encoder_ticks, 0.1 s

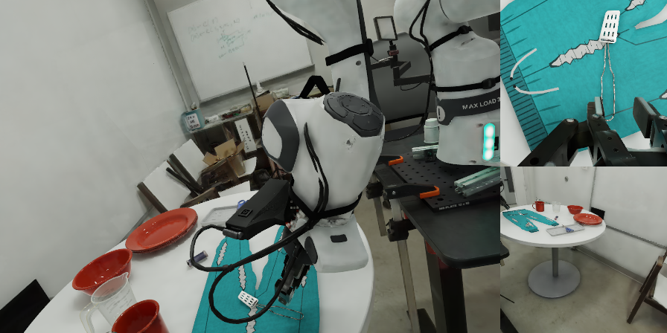R joints 30 32 6 -130 -85 151 -38, 440 273 72, 45 -23 -86, -45 -89 0, 36. Camera 346 679 439, 21 -93 -30, -95 -11 -30
2393,2413,2115,572,1083,3761,1615,36

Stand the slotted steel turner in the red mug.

2396,2464,2103,607,1050,3770,1642,36
